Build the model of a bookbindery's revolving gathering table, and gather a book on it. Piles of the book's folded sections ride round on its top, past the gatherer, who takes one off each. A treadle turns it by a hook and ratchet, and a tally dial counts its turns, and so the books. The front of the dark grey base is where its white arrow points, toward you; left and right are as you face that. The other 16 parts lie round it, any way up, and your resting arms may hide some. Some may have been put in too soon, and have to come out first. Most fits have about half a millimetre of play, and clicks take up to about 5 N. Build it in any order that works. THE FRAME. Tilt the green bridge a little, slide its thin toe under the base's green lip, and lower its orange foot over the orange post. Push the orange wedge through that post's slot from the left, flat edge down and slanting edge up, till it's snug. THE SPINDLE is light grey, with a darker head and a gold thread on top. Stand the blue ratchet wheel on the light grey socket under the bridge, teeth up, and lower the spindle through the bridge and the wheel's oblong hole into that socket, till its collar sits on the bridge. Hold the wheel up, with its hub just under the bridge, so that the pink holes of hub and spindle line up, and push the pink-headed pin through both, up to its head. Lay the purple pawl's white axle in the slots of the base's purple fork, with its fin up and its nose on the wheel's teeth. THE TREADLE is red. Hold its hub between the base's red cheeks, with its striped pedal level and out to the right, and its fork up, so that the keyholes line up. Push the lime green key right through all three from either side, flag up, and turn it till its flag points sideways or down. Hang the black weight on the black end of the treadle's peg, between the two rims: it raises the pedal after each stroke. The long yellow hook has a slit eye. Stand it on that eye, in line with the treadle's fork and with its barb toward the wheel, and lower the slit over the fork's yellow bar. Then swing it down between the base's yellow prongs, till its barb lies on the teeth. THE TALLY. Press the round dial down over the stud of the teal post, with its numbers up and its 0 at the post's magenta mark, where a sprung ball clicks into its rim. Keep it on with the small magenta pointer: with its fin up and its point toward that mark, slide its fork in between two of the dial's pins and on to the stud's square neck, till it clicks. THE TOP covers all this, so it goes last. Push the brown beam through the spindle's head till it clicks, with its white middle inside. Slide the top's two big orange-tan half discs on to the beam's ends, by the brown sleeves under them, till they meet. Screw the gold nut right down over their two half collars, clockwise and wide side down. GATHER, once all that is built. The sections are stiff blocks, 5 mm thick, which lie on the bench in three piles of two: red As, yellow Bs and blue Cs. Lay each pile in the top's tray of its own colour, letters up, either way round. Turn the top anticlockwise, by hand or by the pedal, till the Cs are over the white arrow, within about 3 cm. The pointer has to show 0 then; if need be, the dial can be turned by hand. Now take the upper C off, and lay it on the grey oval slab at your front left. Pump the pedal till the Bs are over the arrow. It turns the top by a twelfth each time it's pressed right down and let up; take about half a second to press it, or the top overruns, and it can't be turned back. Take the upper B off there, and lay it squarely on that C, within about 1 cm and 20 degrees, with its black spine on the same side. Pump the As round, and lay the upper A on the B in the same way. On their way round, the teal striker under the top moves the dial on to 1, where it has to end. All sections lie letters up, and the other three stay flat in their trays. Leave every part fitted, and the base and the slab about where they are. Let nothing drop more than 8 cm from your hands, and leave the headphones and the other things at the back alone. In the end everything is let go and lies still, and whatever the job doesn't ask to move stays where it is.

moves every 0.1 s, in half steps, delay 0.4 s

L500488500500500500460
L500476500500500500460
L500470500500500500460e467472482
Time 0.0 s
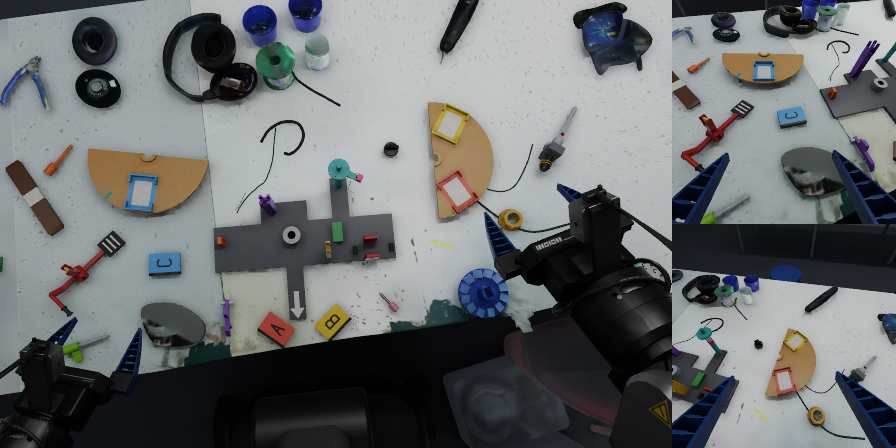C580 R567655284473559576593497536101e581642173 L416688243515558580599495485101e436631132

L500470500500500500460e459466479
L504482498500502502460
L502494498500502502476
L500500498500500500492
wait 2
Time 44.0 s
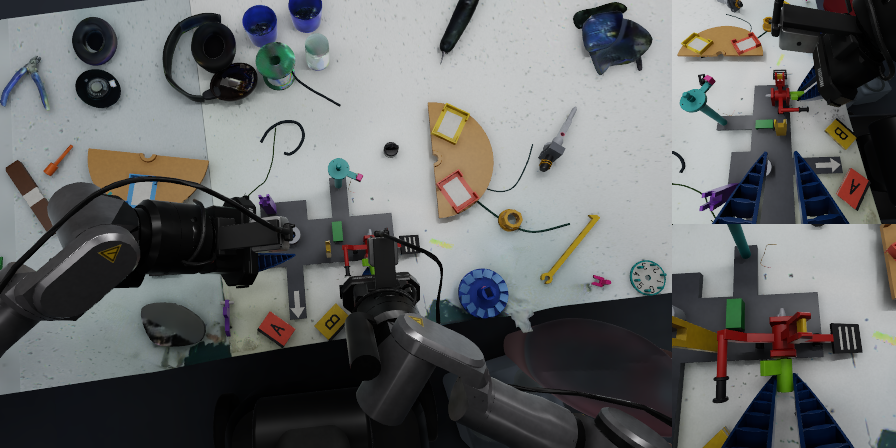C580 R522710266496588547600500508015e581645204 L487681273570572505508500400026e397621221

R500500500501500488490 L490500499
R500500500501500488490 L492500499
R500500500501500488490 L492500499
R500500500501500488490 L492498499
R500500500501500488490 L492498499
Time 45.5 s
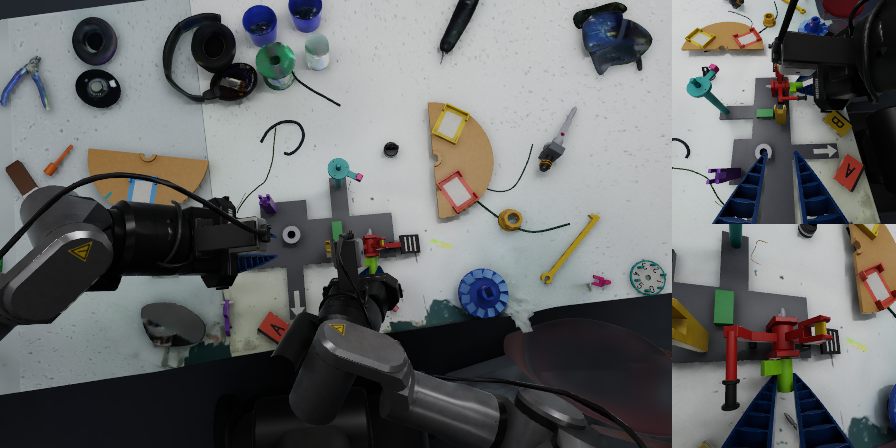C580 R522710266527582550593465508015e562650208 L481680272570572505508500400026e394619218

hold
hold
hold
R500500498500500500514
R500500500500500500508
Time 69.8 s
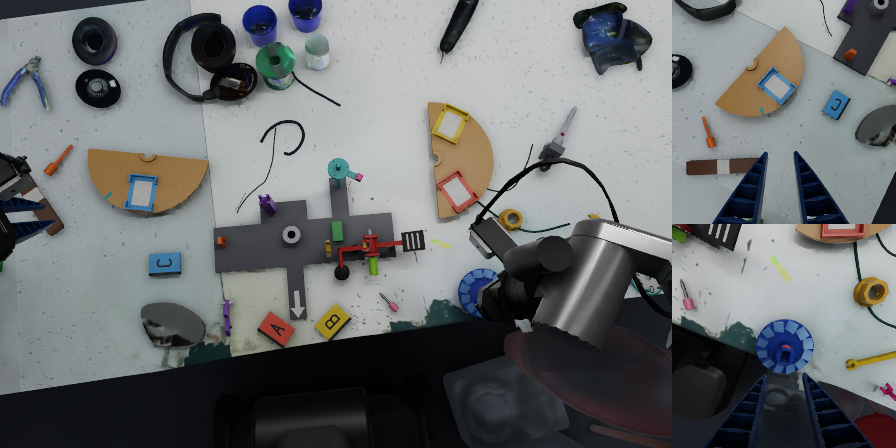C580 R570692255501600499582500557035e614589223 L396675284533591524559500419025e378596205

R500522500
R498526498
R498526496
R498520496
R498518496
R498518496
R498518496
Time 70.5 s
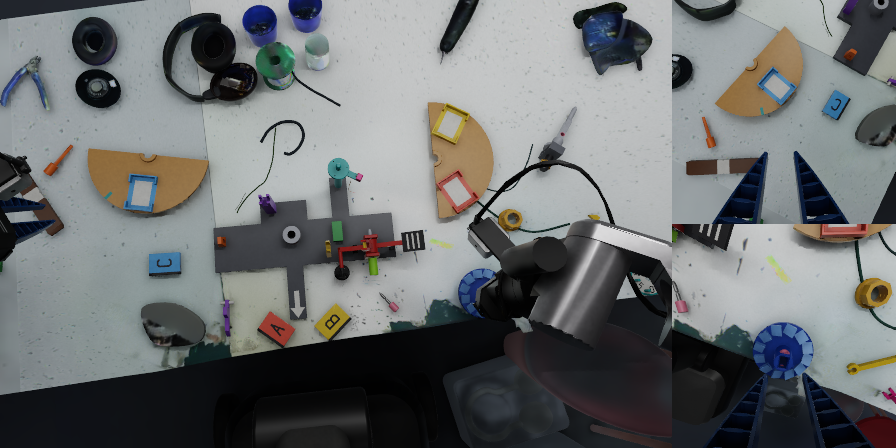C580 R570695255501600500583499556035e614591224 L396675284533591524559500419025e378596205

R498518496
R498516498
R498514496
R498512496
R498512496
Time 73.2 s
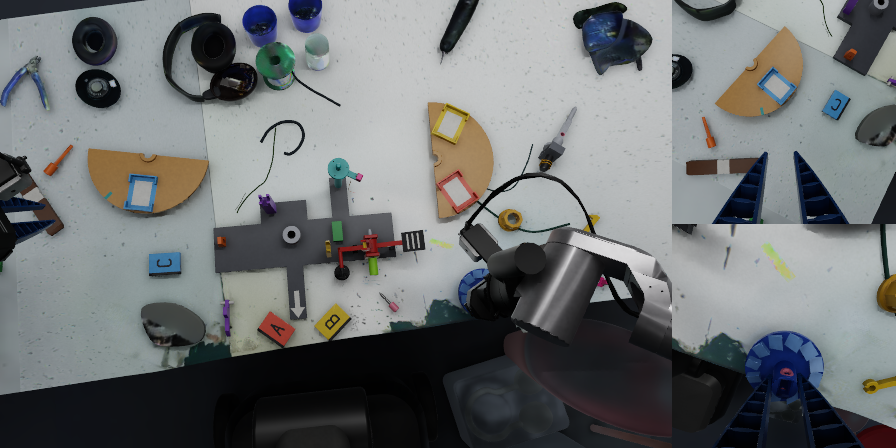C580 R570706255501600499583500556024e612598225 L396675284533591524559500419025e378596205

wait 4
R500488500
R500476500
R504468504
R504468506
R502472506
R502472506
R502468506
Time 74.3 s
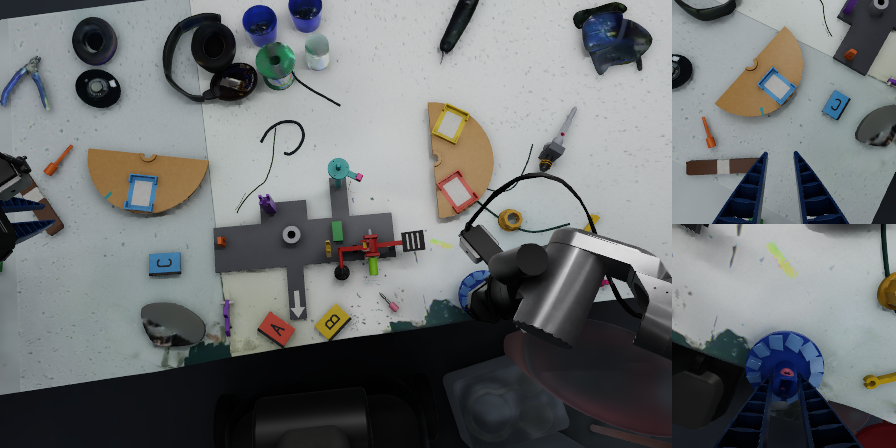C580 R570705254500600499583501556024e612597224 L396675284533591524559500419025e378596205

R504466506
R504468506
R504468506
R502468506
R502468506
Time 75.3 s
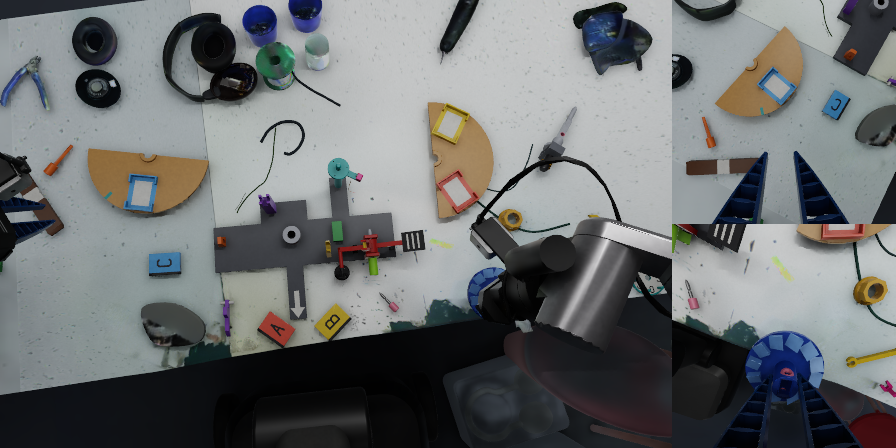C580 R570690254500600499583501556024e614587223 L396675284533591524559500419025e378596205

R502498504
R502498504
R502498504
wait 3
R493496510502502500490e498502504
R474484532506506504490e493502514
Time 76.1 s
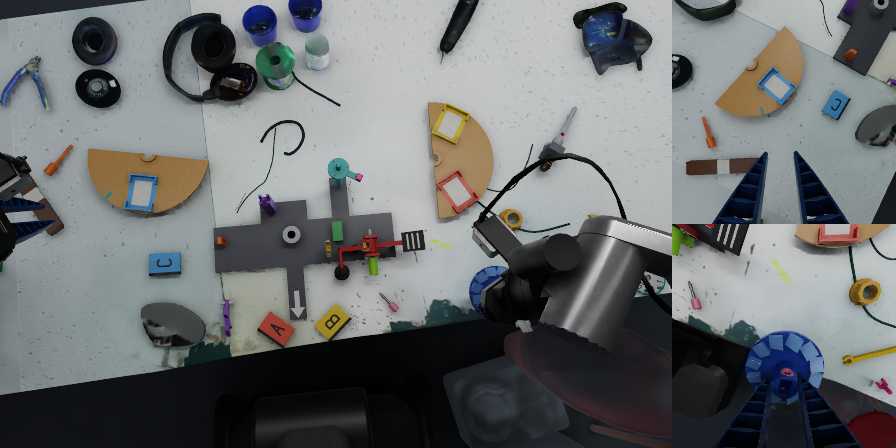C580 R570688255500600499583500556024e615585223 L396675284533591524559500419025e378596205

R443468562513510511490e488502527
R421450586519514513490e481500539
R400432599521516518490e472496548
R388414604523516520490e468488554
R384402602524514522490e464480556
R385396588522512522490e462472551
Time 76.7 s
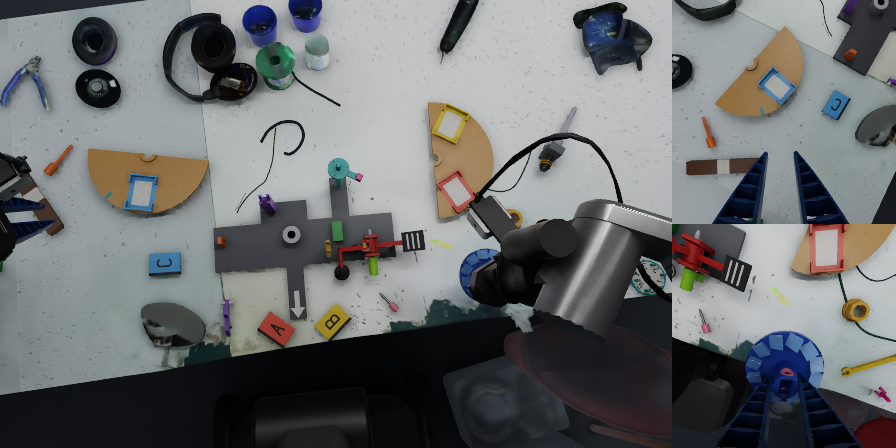C580 R563683263497600505586500551024e613585227 L396675284533591524559500419025e378596205

R392396572521510520490e460468547
R408404555517506517490e465468540
R429424537513504513490e472474528
R456454521508504507490e481484517
R481482507e491494509
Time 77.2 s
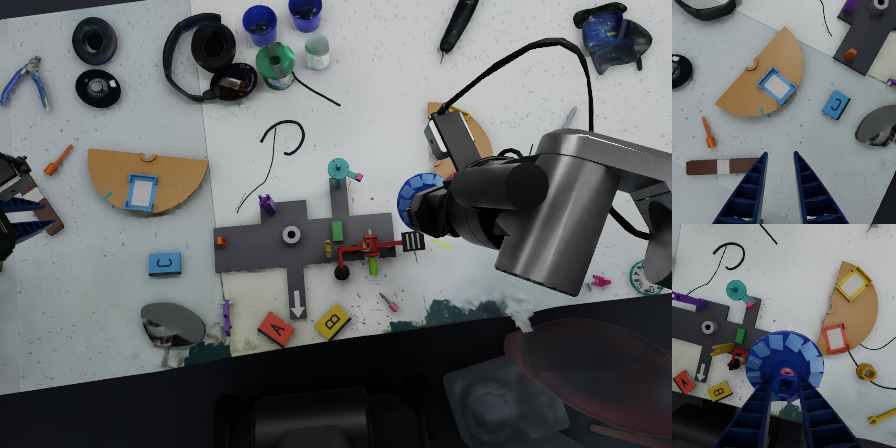C580 R536661287482595525593508537024e605581239 L396675284533591524559500419025e378596205

R494498500
hold
hold
hold
hold
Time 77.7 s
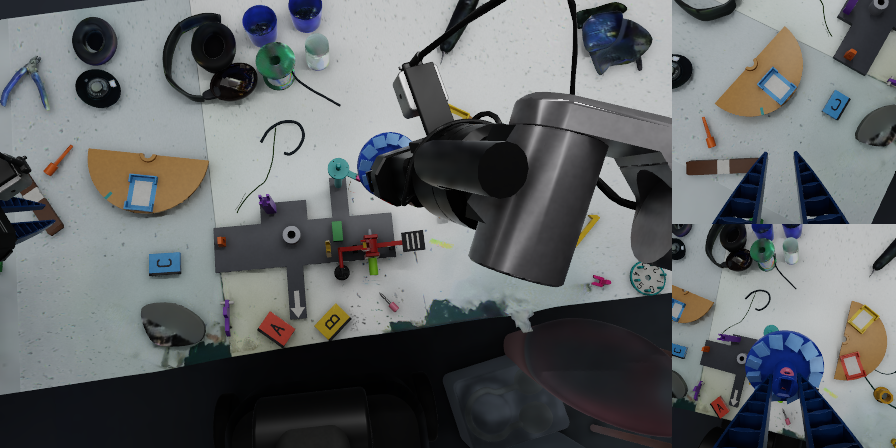C580 R524647294476591533593512534024e599577245 L396675284533591524559500419025e378596205

hold
R494506500498500502490e498504504
R482520501492506503490e485512515
R464542501484512505490e465522534
R448562500476516504490e444530546
R434576497472520504490e426536553
R424588490470524500490e410542556
R419596480468526494490e394544552
R420598472471524490490e384542544
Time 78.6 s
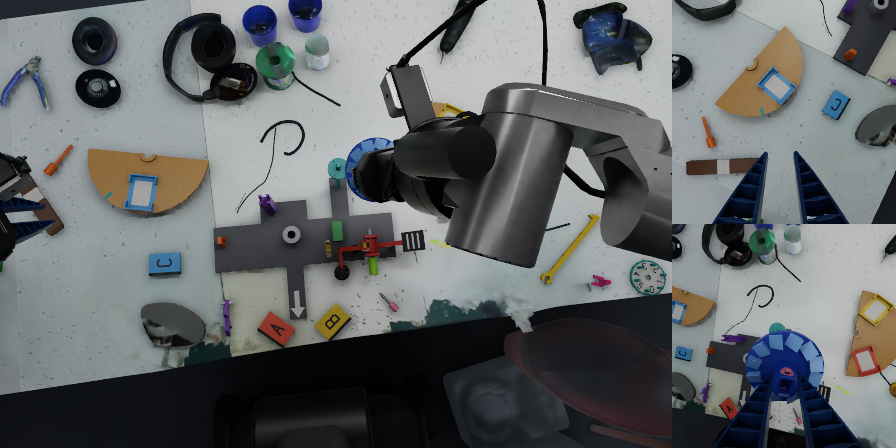C580 R519653294476593527595517527024e594580249 L396675284533591524559500419025e378596205

R424596468477524486490e381540531
R432590467481524483490e380536519
R438578467487520483490e385532508
R450564472493518483490e398526499
R460552477497514486490e414520494
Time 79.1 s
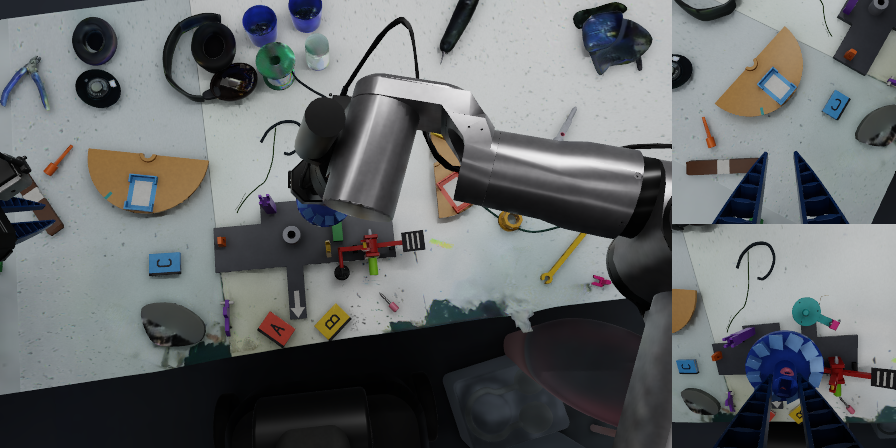C580 R500677289483598506599517499024e570590261 L396675284533591524559500419025e378596205

R471536484499510488490e434514491
R483520491501506492490e460508493
R492506497e484502497
hold
hold
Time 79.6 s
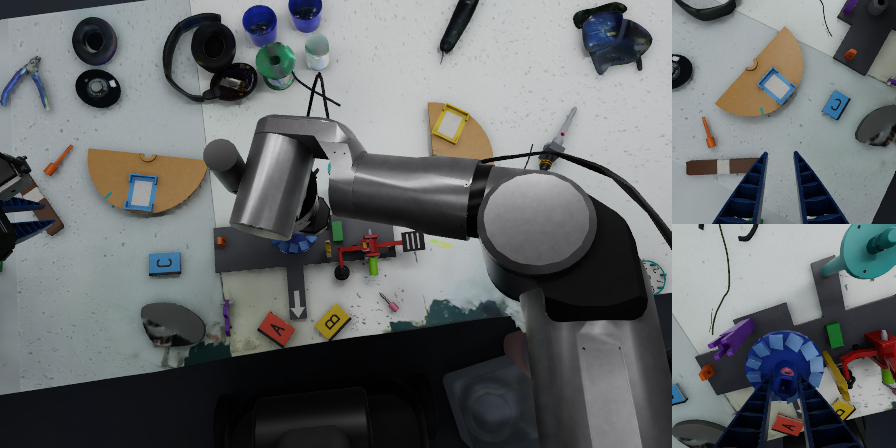C580 R487694282497600499598502481024e545597263 L396675284533591524559500419025e378596205

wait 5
R502504500
R502508500
R500512500500498502490
R500512498
R502510498
R502510498
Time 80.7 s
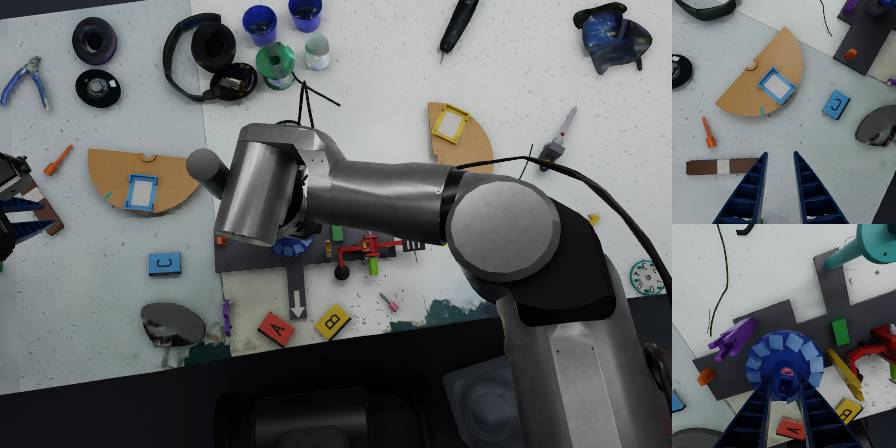C580 R485696281500600500598500479024e540598262 L396675284533591524559500419025e378596205

R500512498
R500512496
R500508498
R500506498
R500504498
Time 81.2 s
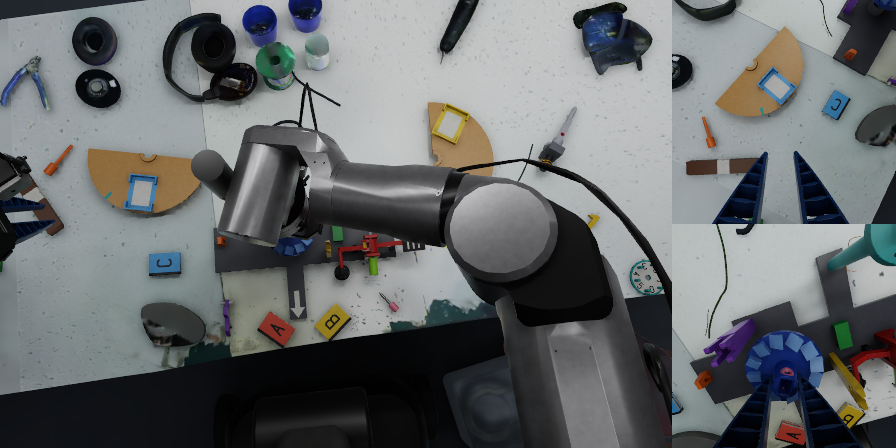C580 R485698282499600500598501480024e540599262 L396675284533591524559500419025e378596205

R500504496
R500504496
hold
hold
hold
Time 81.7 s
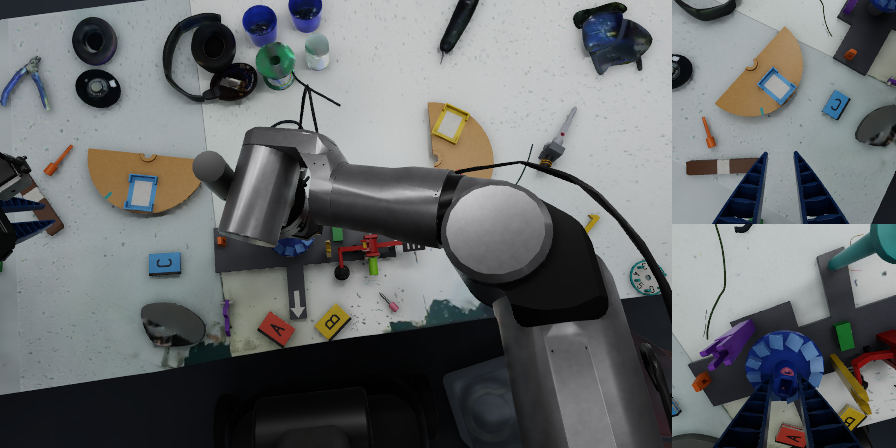C580 R485699282499600500598501480024e540600261 L396675284533591524559500419025e378596205

R500500500500500500514
R500500500500500500508
hold
hold
hold
hold
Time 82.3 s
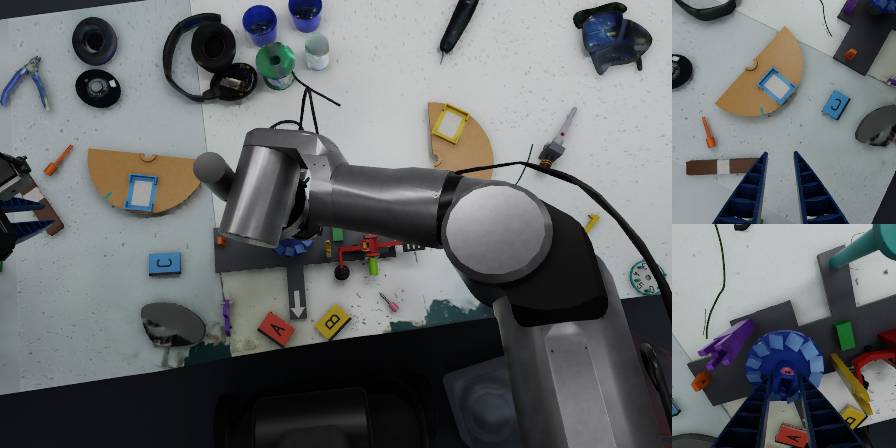C580 R485699281499600500598501480027e540600261 L396675284533591524559500419025e378596205

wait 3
R500488500
R500476500
R500468502
R500474504
R500474504
R500470502
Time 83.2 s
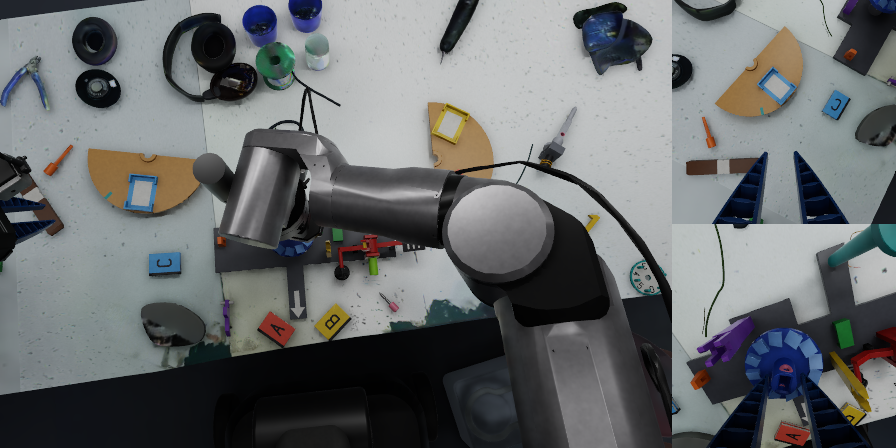C580 R485698281499600500598501480031e540600262 L396675284533591524559500419025e378596205

R500468504
R500476504
R500488504
R500494502
R500496502
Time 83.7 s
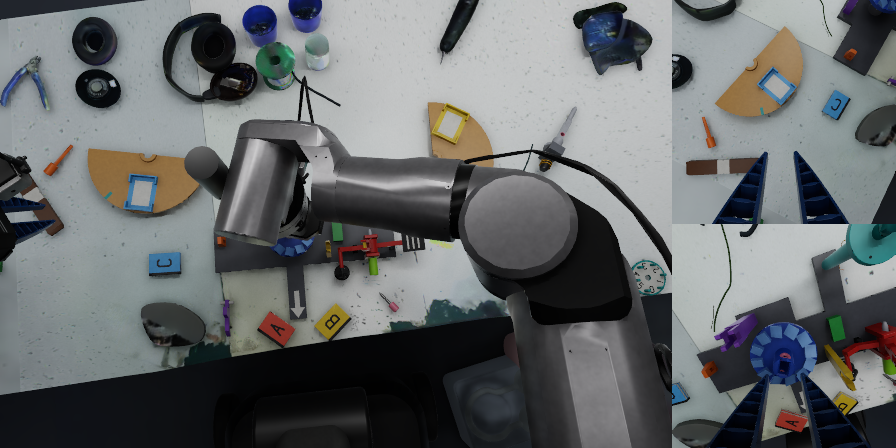C580 R485692281499600500598501480031e542596263 L396675284533591524559500419025e378596205

R500496502
hold
hold
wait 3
R502494532504506504500e508500501
R514476611517522511500e522498504
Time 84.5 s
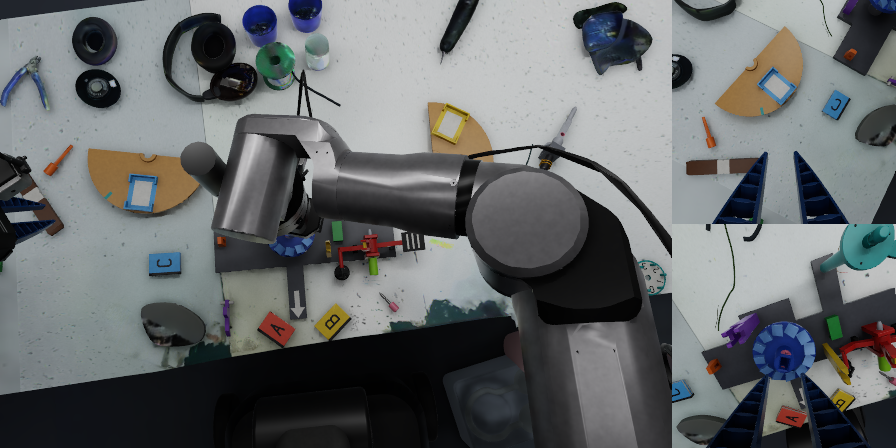C580 R485690281499600500598501480031e543594263 L396675284533591524559500419025e378596205

R545452702535540517500e542494505
R596430752543552517500e554492504
R640420747543556515500e556492502
R656428698537550511500e550492500
R618456617522532504500e534496499
R551486542508514501500e512500499
R508500507
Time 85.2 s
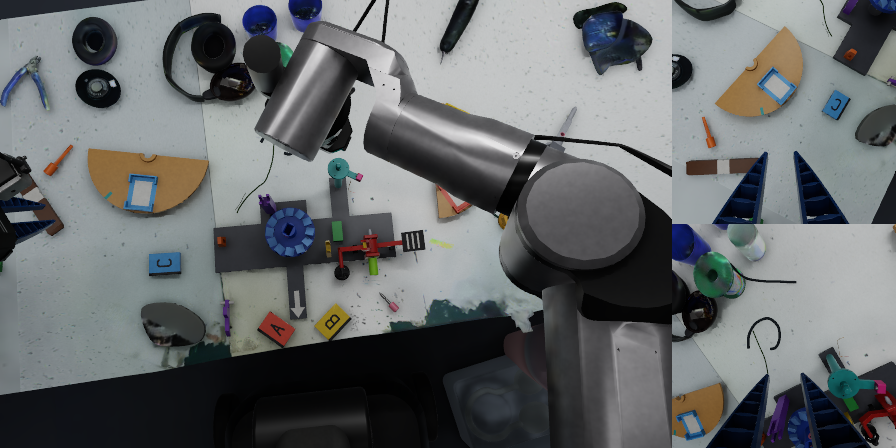C580 R498677323492596527587520456031e550593264 L396675284533591524559500419025e378596205

R500504500
R502504500
R502504500
R502504498
R502504498
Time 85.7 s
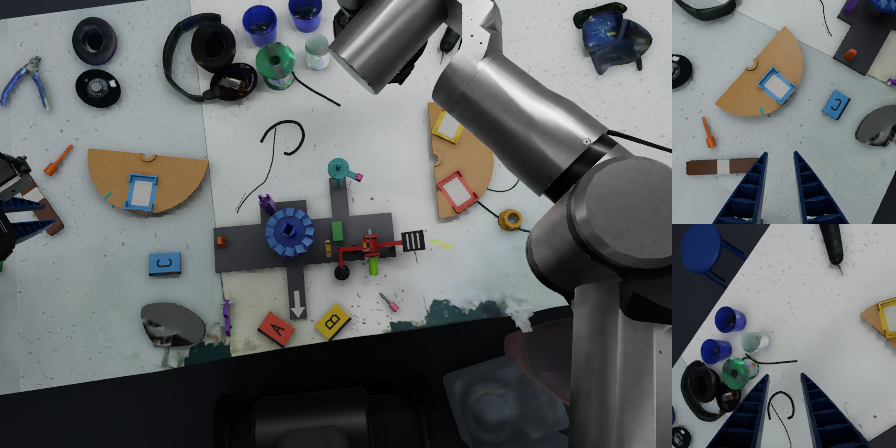C580 R516669345495591541576530443031e556592264 L396675284533591524559500419025e378596205

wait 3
R514508503e506506498
R552532506502502496500e527520494
R606562508505504492500e551536488
R654590499503506486500e574550475
R694606486503508482500e587560464
R717610468504506478500e600560449
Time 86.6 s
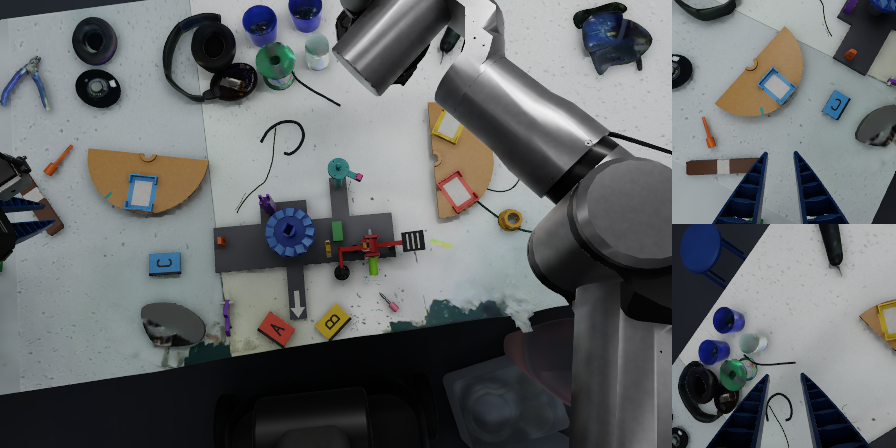C580 R519671345496591542577530443031e559593263 L396675284533591524559500419025e378596205

R733604447504502474500e603552437
R728590430502500472500e597542431
R708570421498498470500e585530430
R674550423498496474500e569518437
R631532435497494480500e552508450
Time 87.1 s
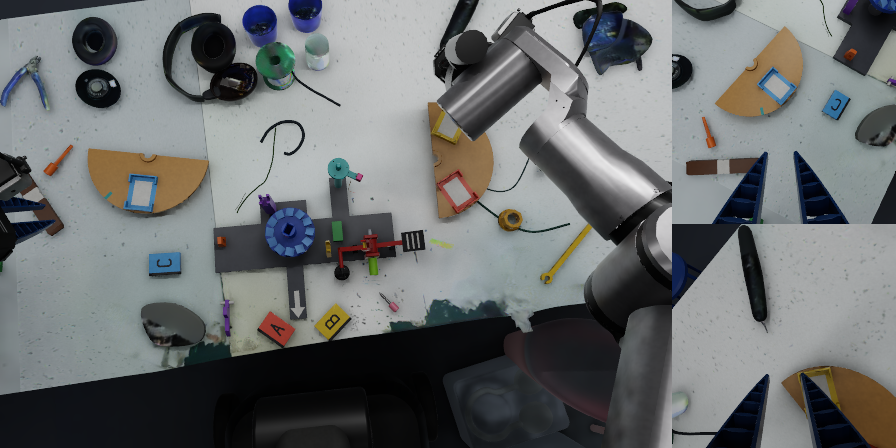C580 R564693344512587548579521443031e577605255 L396675284533591524559500419025e378596205

R579518458497496486500e530504468
R527508484e511502487
hold
hold
hold
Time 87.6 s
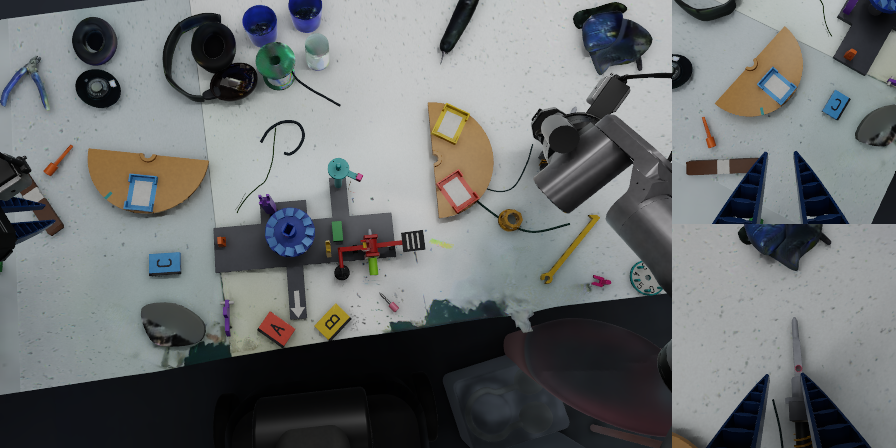C580 R608706328530582549584502446031e596611241 L396675284533591524559500419025e378596205

hold
L504504498498498498500e502502502
L516510497494496496500e504506506
L534520495489492491500e507512515
L555530492485490489500e511516521
L569538487479486486500e514520527
L581542484473484484500e519522536
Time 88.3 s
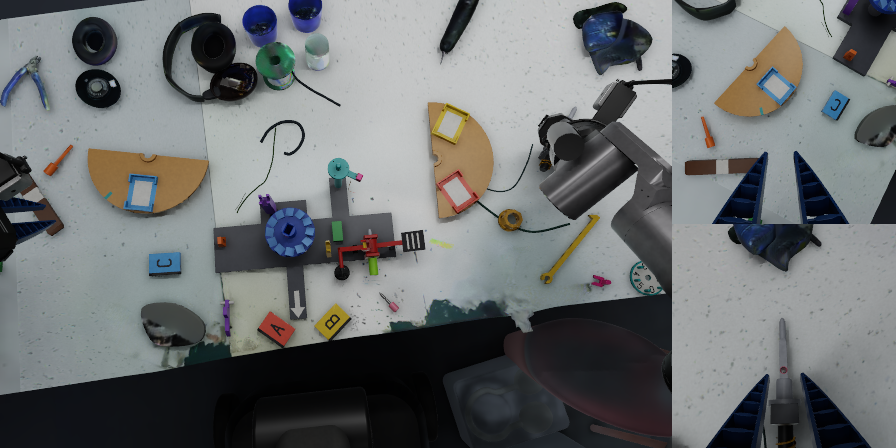C580 R611707326531582548584500446031e597611239 L397676284533591524560499420025e379597206

L592544479469482486500e525524540
L598544473465482487500e529522544
L605542468463484489500e535522549
L603540463460482495500e540520553
L601538457458482499500e544516555
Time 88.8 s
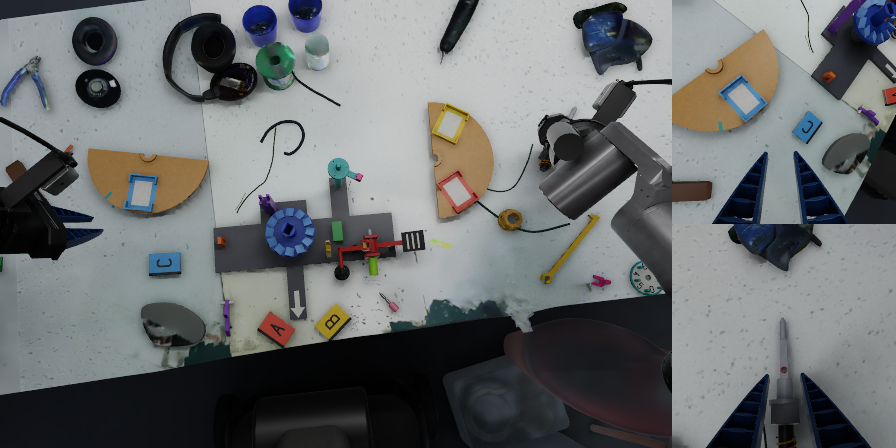C580 R610707326531582548584500446031e597611239 L413685280541590512569477431025e382601212

L596534453458484505500e550512556
L586530450457484513500e554508556
L574526451459486517500e558504556
L560524452462486523500e558500552
L545522455466486528500e559496548
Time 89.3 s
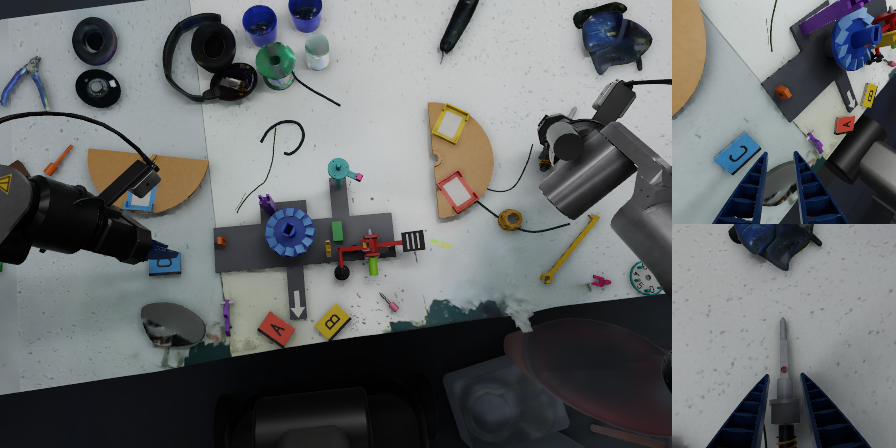C580 R610707326531582548584500446031e597611239 L439695271546588487578453459025e392606225

L533518458472488532500e559492544
L519516465475488534500e557490538
L512512473481490535500e556490534
L501508480485490535500e550488530
L495506484490492531500e544486523
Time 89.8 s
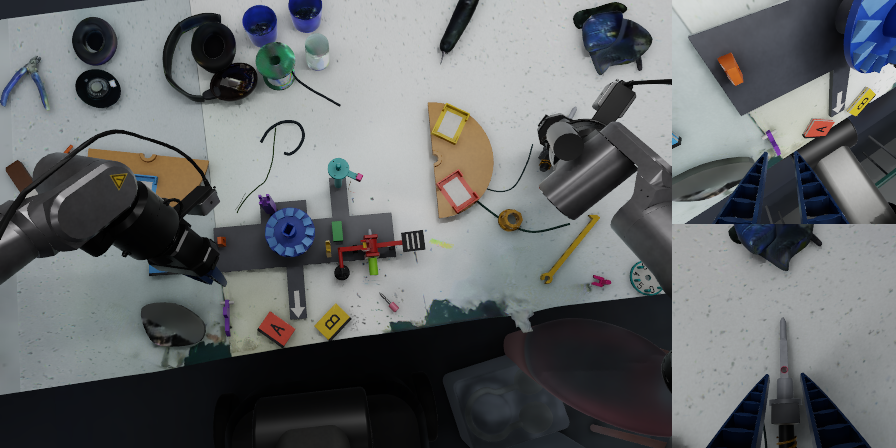C580 R610707326531582548584500446031e597611239 L455702258533587463591460489025e406607238

L491504489492492527500e539488519
L492502495496494524500e531490514
L492500499499496518500e523492510
L494500500499498510500e514494507
Le508498503
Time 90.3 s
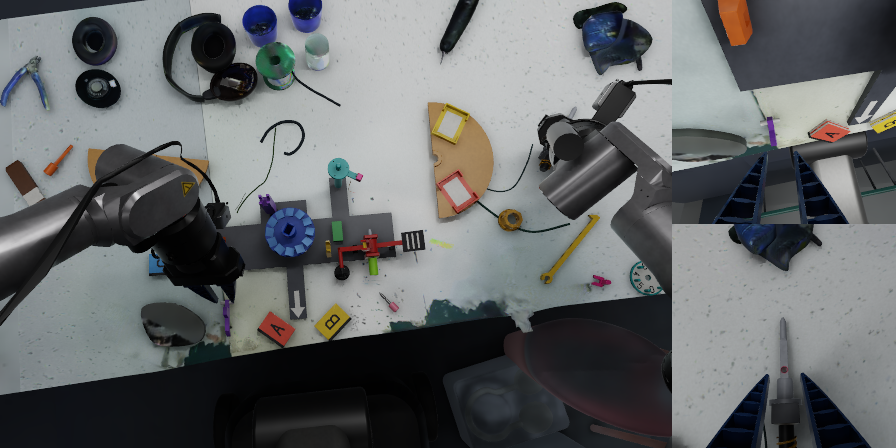C580 R610707326531582548584500446031e597611239 L457705251512587452599489504025e419604246

hold
hold
hold
hold
L500508496500500500491
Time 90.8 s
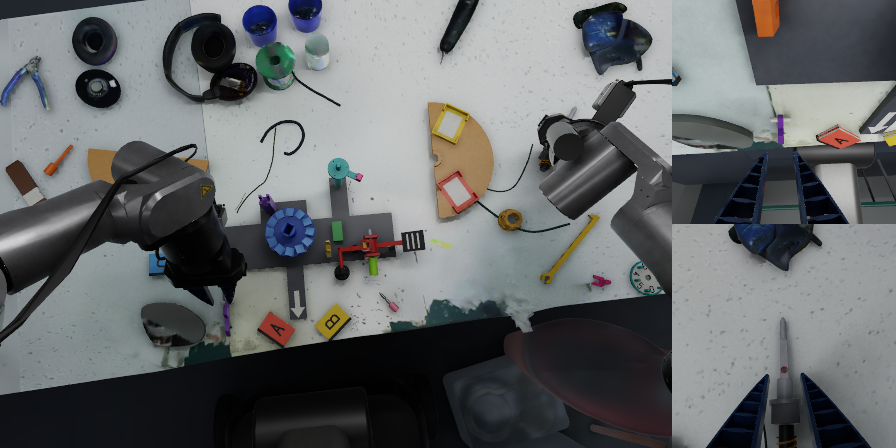C580 R610707326531582548584500446031e597611239 L456705251504587451600500507025e423603248

L501514492500500500491
L499516488500500502495
L499516490
L501514490e495520492
L500508494e493518491
L502506494
L498508494
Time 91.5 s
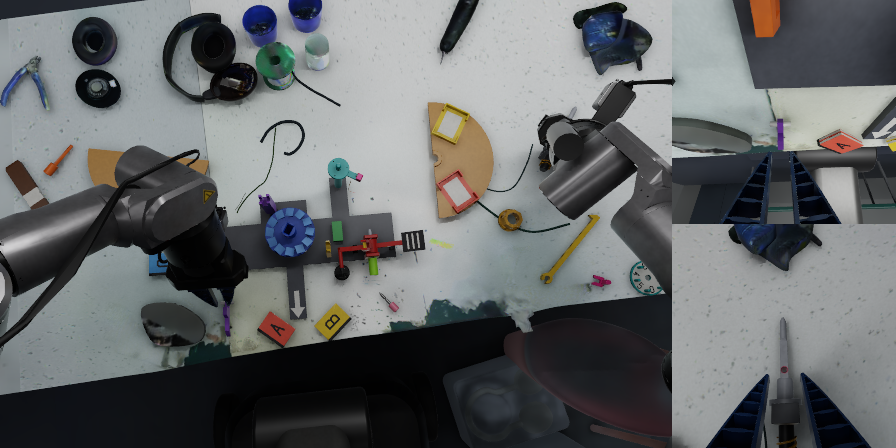C580 R610707326531582548584500446031e597611239 L456707250504587451600500508017e423604247

L498510494
L498508494
L498508494
L498508494
L500510494
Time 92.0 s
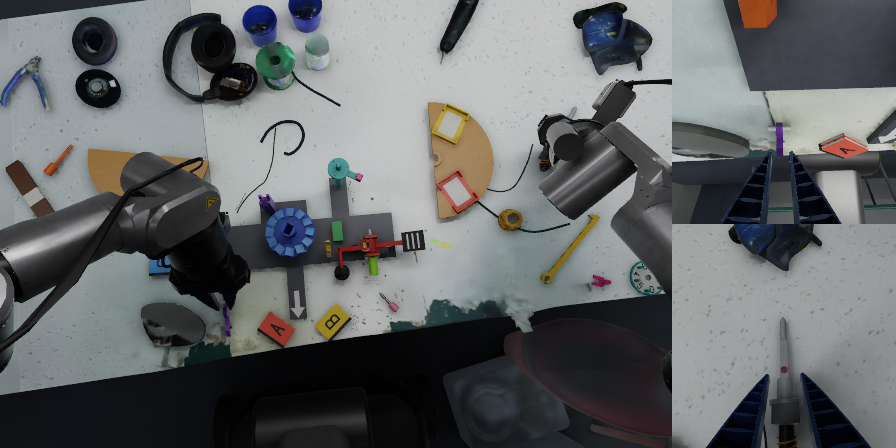C580 R610707326531582548584500446031e597611239 L456709248503587451600500508017e423607246

L500508494
L498508494
L498508494
L498508494
L500508494
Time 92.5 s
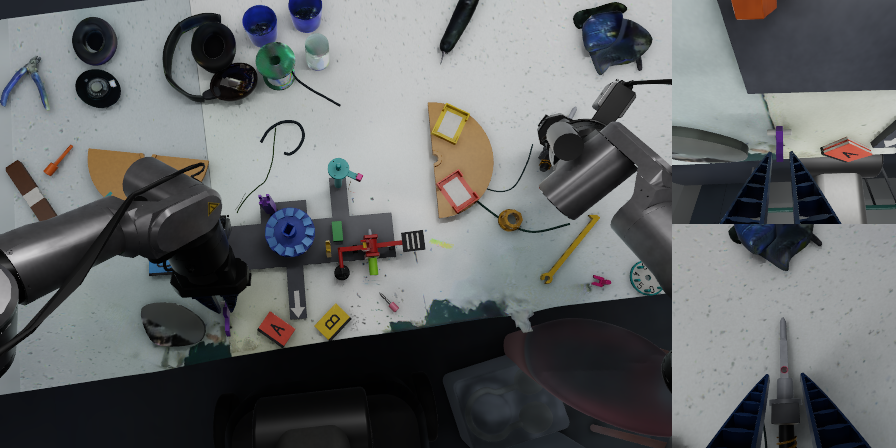C580 R610707326531582548584500446031e597611239 L456711247503587451600500508017e423608246

L498508494e497514492
L498508494e495514492
L500504496
hold
hold
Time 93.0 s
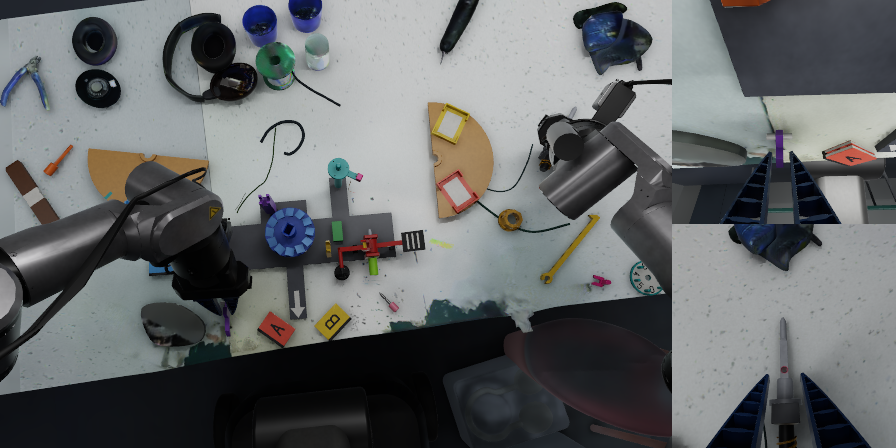C580 R610707326531582548584500446031e597611239 L456713246503587451600501507017e423609245

hold
hold
L500500498500502500483
L500500500500502500483
L502500498500500500495
L500500500500500500495
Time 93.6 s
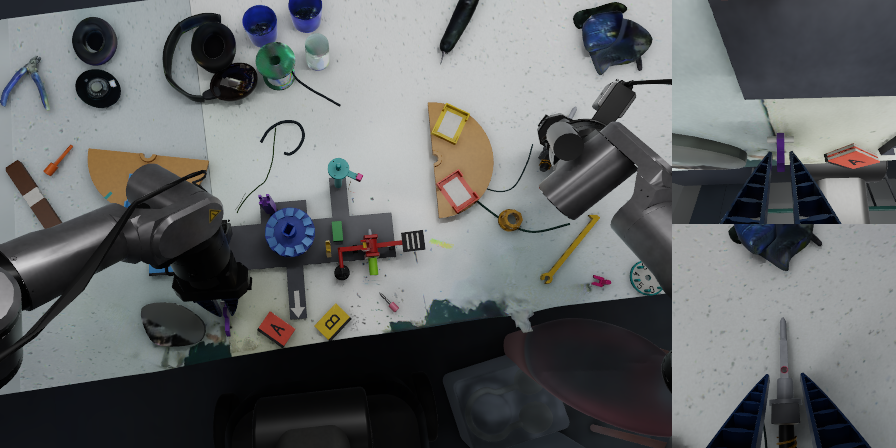C580 R610707326531582548584500446031e597611239 L456714246503587451600500508017e422610245

L500500500500500500495
hold
hold
hold
hold
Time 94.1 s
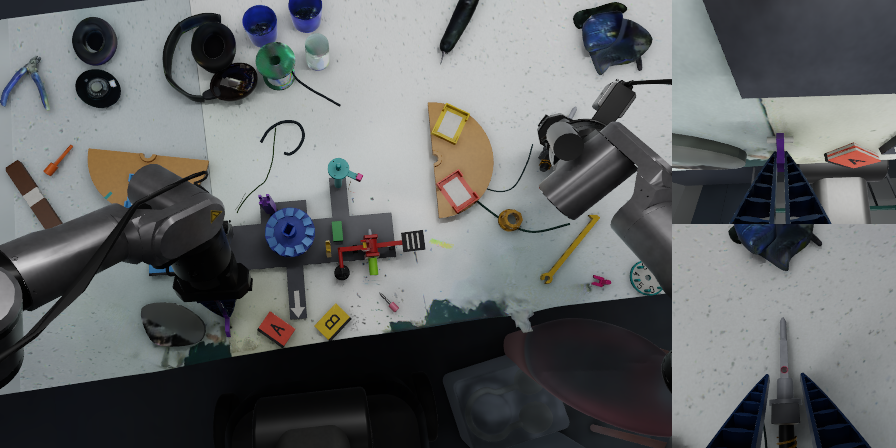C580 R610707326531582548584500446031e597611239 L456714246503587451600500507006e422610245

L500488500
L500476500
L500470502
L502470500
L502470500
L502470500
L500470500
L500468500
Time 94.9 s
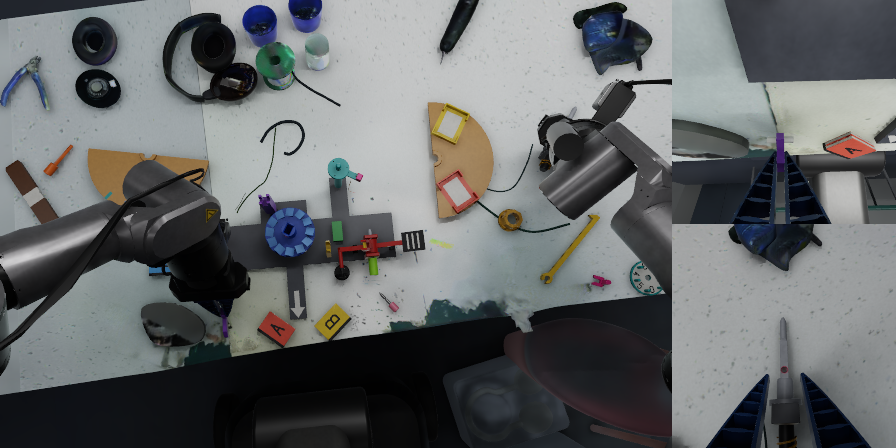C580 R610707326531582548584500446031e597611239 L456710246503587451600501507006e420607245

L502468500
L502470500
L502474500
L502472500
L502470500
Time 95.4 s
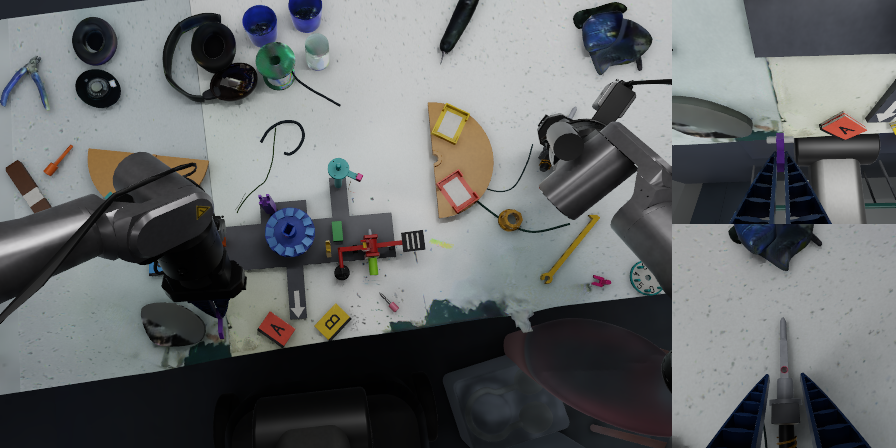C580 R610707326531582548584500446031e597611239 L456702246503587451600501507007e417602246

L500468500
L500470500e498466504
L502470500e500466506
L498470502
L500470500
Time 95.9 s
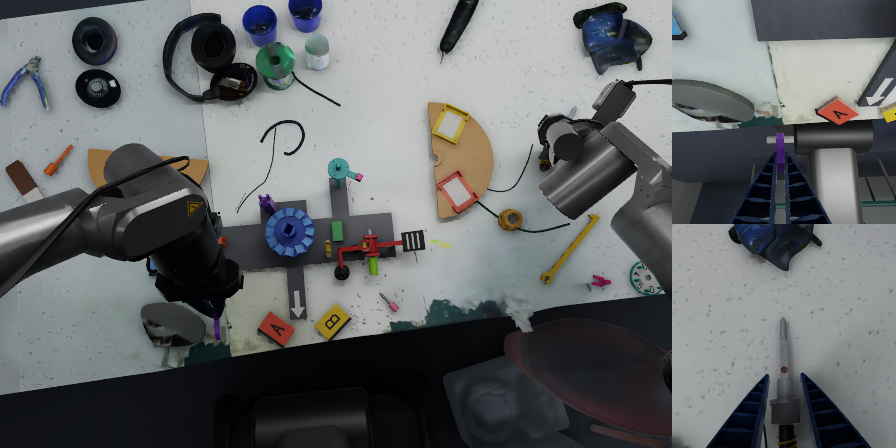C580 R610707326531582548584500446031e597611239 L456695246503587451600501507007e415597246

L500482498
L502492498
hold
hold
hold
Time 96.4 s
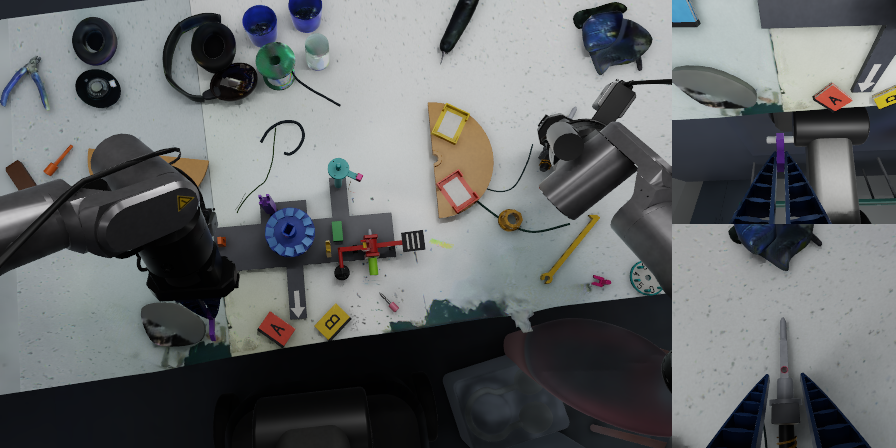C580 R610707326531582548584500446031e597611239 L456688246503587451600501507007e414591246

L507502521506500500494e508502505
L527510574520502501494e531504512
L554514632536502503494e561508522
L576508664546500501494e578508526
L582496664546498501494e583508522
L572488636538498501494e575506516
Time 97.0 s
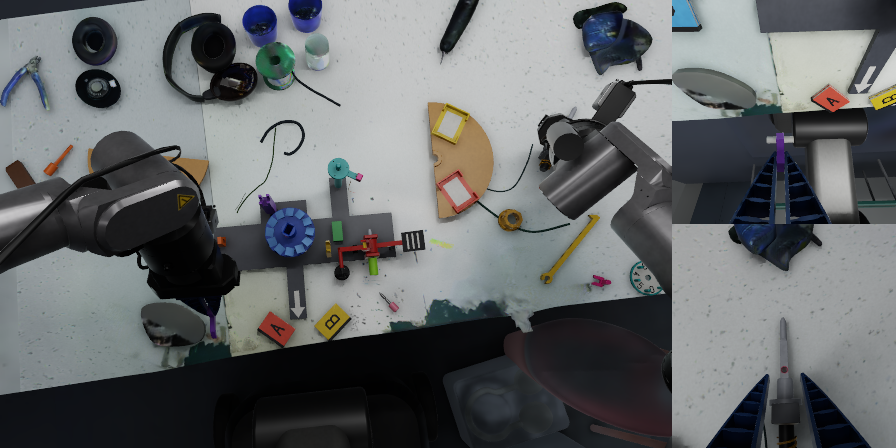C580 R610707326531582548584500446031e597611239 L457688249502589454600501507007e416591247

L550488584524498500494e550502508
L522494532510498501494e520502503
L506500506
hold
hold
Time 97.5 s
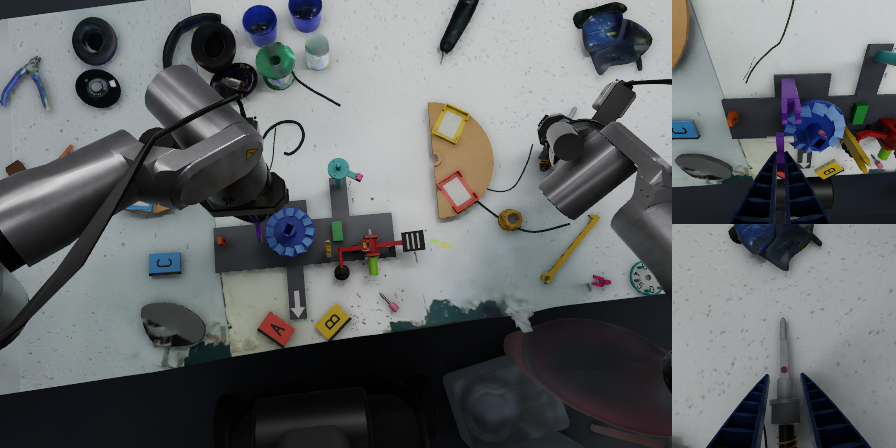C580 R610707326531582548584500446031e597611239 L474689285501599487600500508007e432593252

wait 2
L500506500
L500510500
L498510502
L498510502498500500494
L498510502
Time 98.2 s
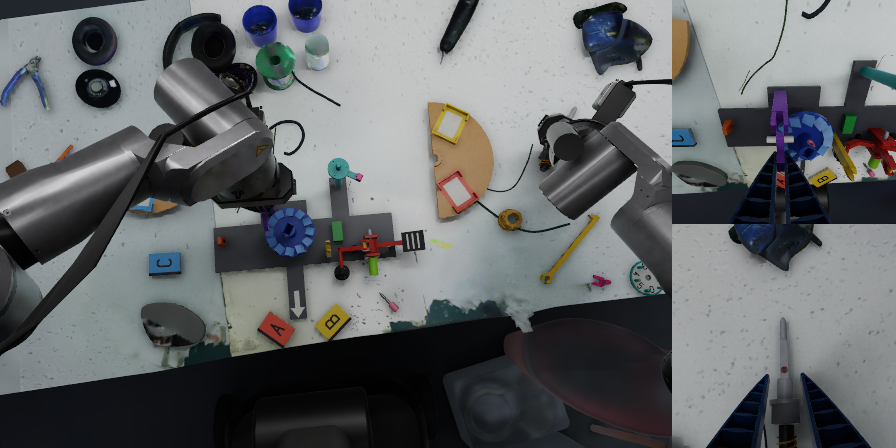C580 R610707326531582548584500446031e597611239 L475688288501600490600500509007e435593252

L500510498
L500508498
L500508500e508492503
L498510502e508492503
L498508504
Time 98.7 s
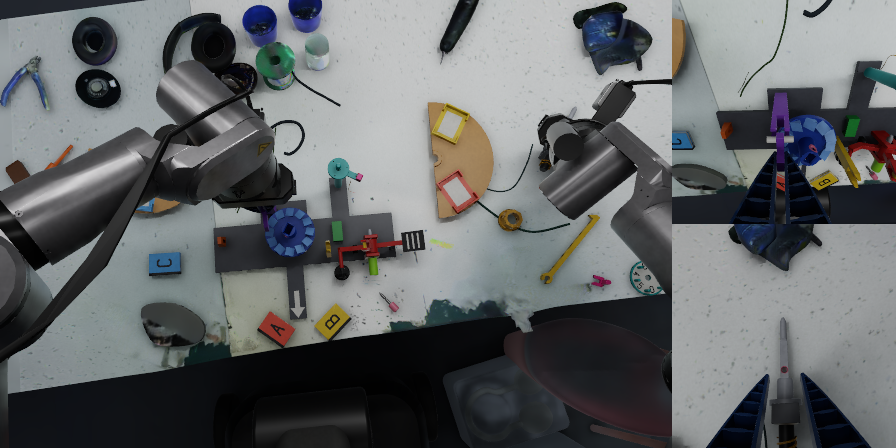C580 R610707326531582548584500446031e597611239 L475691288500599489600500509007e436595252

L500508502
L500508502
L500510500
L500510500
L498506500
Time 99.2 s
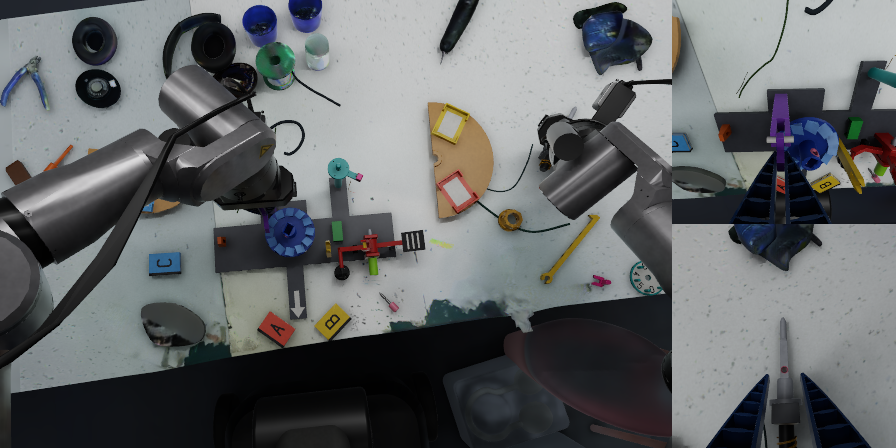C580 R610707326531582548584500446031e597611239 L475693288500599489600501509007e437595252

hold
hold
hold
L500500502500500500514
L500500502500500500508
